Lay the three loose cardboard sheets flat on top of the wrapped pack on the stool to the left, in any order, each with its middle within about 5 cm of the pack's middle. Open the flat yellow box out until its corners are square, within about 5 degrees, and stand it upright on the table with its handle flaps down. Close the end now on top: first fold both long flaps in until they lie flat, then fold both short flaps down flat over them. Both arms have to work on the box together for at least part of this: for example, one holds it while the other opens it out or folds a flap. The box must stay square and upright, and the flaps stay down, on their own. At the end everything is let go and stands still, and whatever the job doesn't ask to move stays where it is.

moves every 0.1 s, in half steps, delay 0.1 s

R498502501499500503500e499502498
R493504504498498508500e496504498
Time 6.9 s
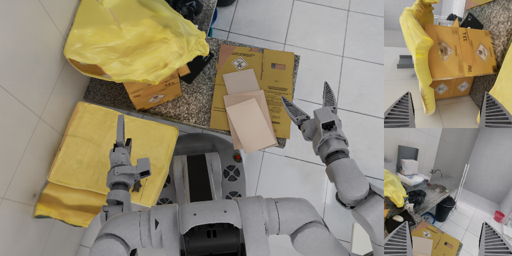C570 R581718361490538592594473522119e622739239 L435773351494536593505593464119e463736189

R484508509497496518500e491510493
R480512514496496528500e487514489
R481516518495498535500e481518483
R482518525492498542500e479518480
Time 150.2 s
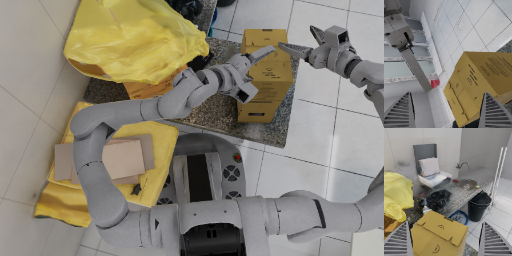C570 R584728417457550575587500550119e629728286 L554730389566554552458584466119e419707332

R503492494 Le491468501
R502496496 L496494505
hold
L501504497
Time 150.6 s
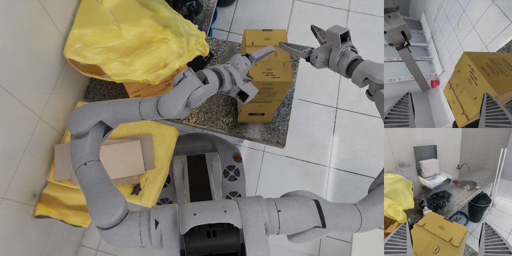C570 R584727417457549576587500550119e629728286 L554730389566554552458584466119e418704332

hold
hold
hold
hold
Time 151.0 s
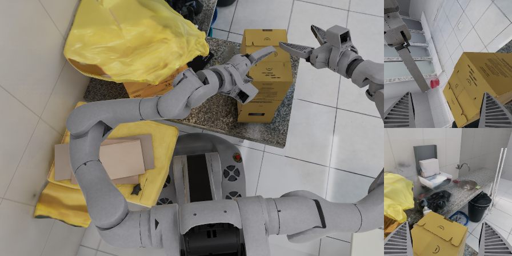C570 R584727417457549575587500550119e629728286 L554730389566554552458584466119e418704332

hold
hold
hold
hold
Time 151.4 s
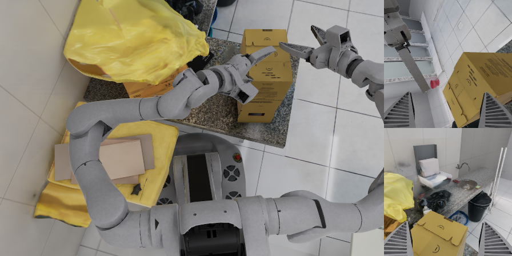C570 R584727417457549575587500550119e629727286 L554730389566554551458584466119e418704332

hold
hold
hold
hold
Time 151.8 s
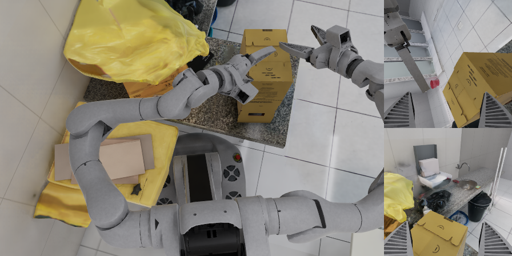C570 R584727417457549575587500550119e629727286 L554730389566554551458584465119e418704332

hold
hold
hold
hold
